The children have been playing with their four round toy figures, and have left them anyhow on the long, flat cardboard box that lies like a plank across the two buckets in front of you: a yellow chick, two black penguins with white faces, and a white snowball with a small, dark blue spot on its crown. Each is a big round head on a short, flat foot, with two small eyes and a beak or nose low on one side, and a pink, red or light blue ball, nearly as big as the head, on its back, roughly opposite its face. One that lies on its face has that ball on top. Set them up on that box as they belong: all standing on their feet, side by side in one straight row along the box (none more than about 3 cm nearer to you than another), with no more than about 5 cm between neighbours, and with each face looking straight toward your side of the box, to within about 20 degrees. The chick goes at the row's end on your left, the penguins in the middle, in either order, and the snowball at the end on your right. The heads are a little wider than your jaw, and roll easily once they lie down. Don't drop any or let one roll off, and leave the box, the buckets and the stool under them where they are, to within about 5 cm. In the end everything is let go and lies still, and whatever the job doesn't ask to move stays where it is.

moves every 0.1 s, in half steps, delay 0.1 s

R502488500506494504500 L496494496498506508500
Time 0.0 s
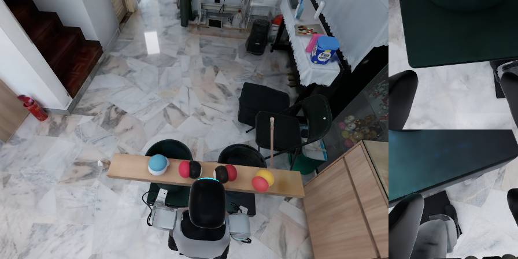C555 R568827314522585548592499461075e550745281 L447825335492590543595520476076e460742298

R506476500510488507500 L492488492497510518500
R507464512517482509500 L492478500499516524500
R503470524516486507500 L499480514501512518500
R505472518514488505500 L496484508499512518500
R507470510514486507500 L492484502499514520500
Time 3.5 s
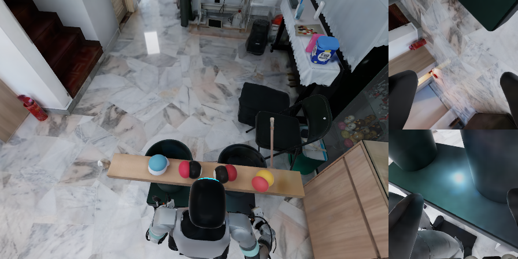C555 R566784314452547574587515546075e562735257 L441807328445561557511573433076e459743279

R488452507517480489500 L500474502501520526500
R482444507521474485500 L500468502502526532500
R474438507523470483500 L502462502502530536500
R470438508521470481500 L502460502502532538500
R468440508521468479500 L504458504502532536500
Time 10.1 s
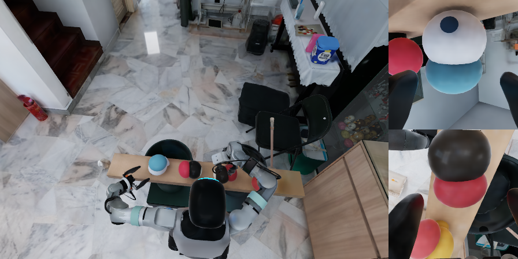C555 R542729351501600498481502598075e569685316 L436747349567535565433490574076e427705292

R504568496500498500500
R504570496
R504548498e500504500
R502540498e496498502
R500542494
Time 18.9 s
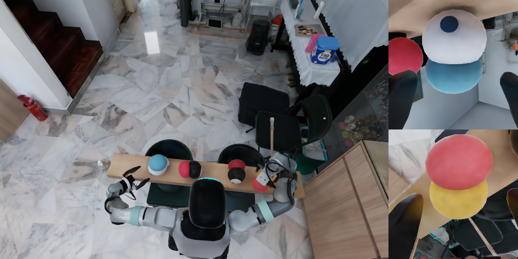C555 R587733339502600502426500568075e580683300 L436747349567535565433490574076e427705292

R510506497496508502500e493494512
R510504495496506500500
R506506496
hold
hold
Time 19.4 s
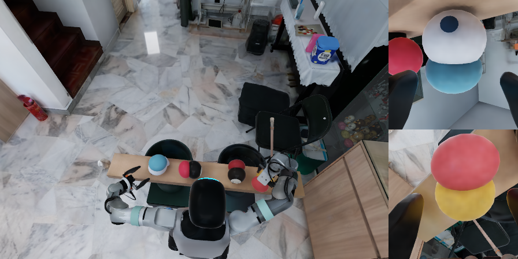C555 R588734338501600499429502570075e579682301 L436747349567535565433490574076e427705292

hold
R500526506
R500552508502500502500
R504564506
R504554508
R502536506
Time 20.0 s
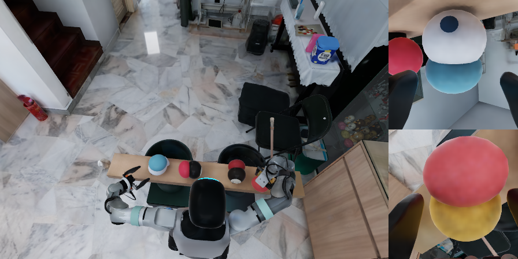C555 R588742339500600498429501570075e580685303 L436747349567535565433490574076e427705292

R500528504
R502526502
R502518502
R502512502
R502508500500500498485
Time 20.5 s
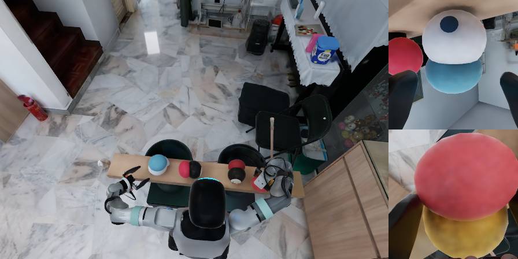C555 R588747339499600500428500570076e580687304 L436747349567535565433490574076e427705292

R502508500500502498485
R502508500500502500486
R502508500
R502506500
R502486500
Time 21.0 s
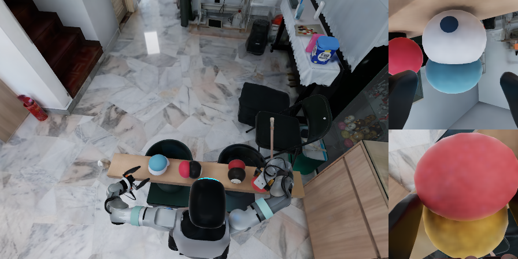C555 R588747339499600500428500570075e580686304 L436747349567535565433490574076e427705292

R502466500
R502468500
R502482500
R504496498
R504496500
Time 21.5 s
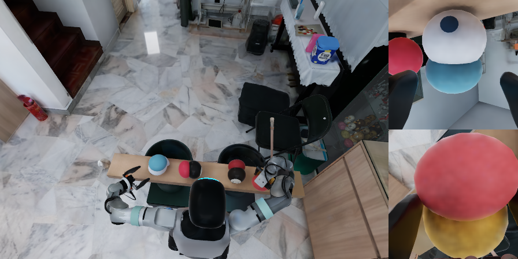C555 R588744339500600499429500570075e579685303 L436747349567535565433490574076e427705292

R504498500
R504498500
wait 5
R500500504502516496490
R502500508504532496490
R500502508504544496490
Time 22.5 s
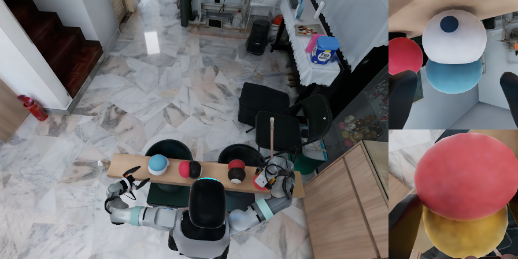C555 R588743340501600501432500574075e580685302 L436747349567535565433490574076e427705292

R498504508502546496490
R498504508502546496490
R498504506502546498490
R498504506502548498490
R498504508502548498490
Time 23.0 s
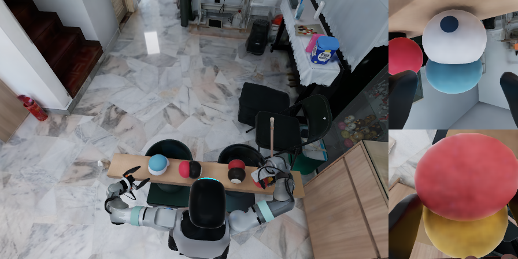C555 R589743342506600503461499592075e581683299 L436747349567535565433490574076e427705292

R496504508502548498490
R498502508500546498490
R496502508500546498490
R498502506500548498490
R496502506500548500490
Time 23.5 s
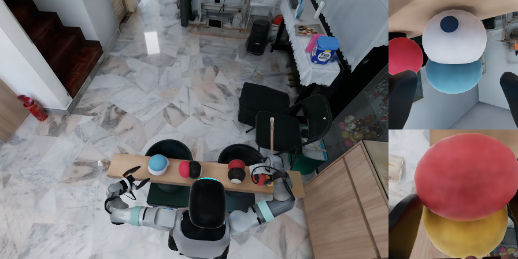C555 R590743344509600502496498600075e580683300 L436747349567535565433490574076e427705292

R496502506498546500490
R496502508498546502490
R498502508500548502490
R500502508500548502490
R499500510500548502490
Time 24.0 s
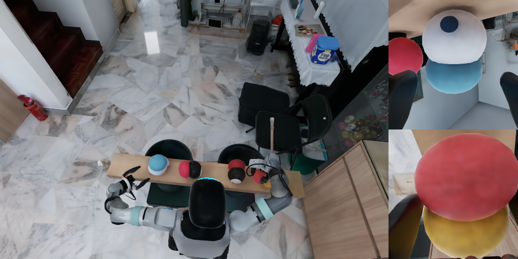C555 R589744345509600498531499595075e579683303 L436747349567535565433490574076e427705292

R499500510502548502490e495512516
R501498510502548502490e497514514
R499496512504548502490
R499494512504548502490
R498496508504548502490
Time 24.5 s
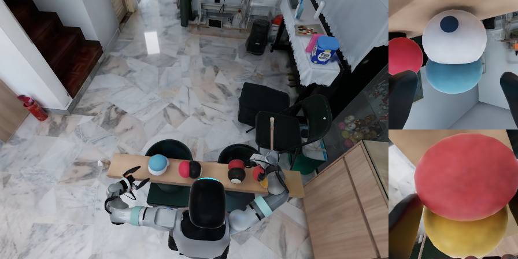C555 R589744346507600496560499580075e577684306 L436747349567535565433490574076e427705292

R500498508504548502490
R500498506504548502490
R500500506504548502490
R500500504506548500490
R500502504506546500490
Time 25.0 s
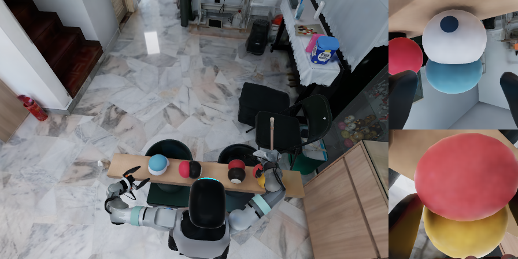C555 R589743348504600496584499554075e575685310 L436747349567535565433490574076e427705292

R500504504506546500490
R498506504506546500490
R498508502504534500490
R498508500502520502490
R498510502502510500490
